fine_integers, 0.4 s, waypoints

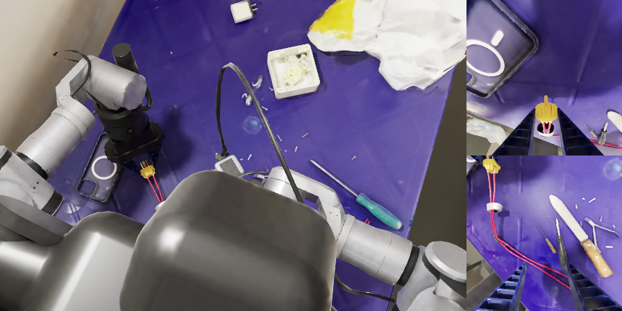R 225 27 119, 8 31 -95, 78 -61 -14, 56. L 248 251 48, -25 -21 -95, 75 -66 -5, 32. Camera 52 -35 1284, 23 9 -97, 37 -93 0
22472,2703,11934,-26013,-12276,-2960,5607,24840,25070,4837,27400,12548,-4863,3216

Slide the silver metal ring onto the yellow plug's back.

20334,9224,8564,-23231,-14258,-5429,5597,24220,22084,4912,24075,17554,-4783,0
